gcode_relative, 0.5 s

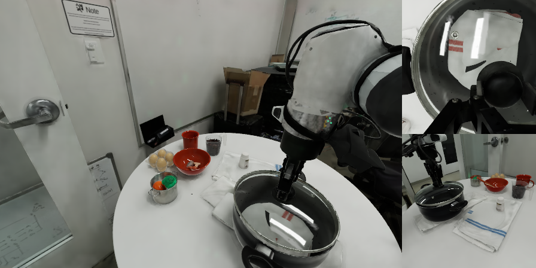R 525 56 166, 0 -1 -100, 4 100 -1, 47. Camera 515 431 480, 51 -72 -46, -81 -58 1

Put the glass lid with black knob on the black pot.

G91 G1 X-0.4 Y-0.1 Z-6.4 A0.0 B0.0 C0.0 S5.5
